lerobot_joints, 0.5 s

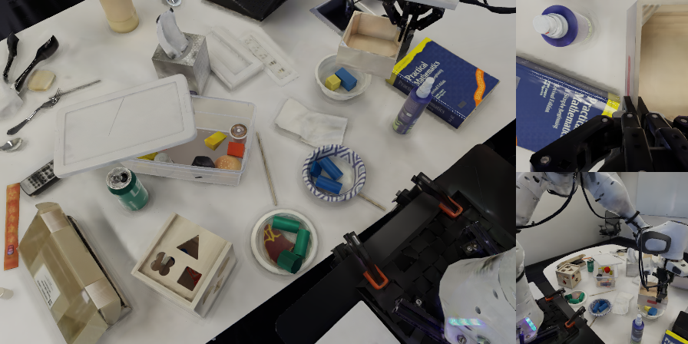R joints 6 39 -43 -114 32 135 8, 472 -341 218, -10 1 -99, 90 43 -9, 5. Camera 171 345 830, 35 -29 -89, -64 -77 0
{"j1.pos": 6.3, "j2.pos": 39.3, "j3.pos": -42.7, "j4.pos": -113.8, "j5.pos": 32.1, "j6.pos": 134.9, "j7.pos": 8.2, "grip.pos": 6}

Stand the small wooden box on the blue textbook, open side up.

{"j1.pos": -17.4, "j2.pos": 47.5, "j3.pos": -37.3, "j4.pos": -101.5, "j5.pos": 38.3, "j6.pos": 132.6, "j7.pos": -7.1, "grip.pos": 0}
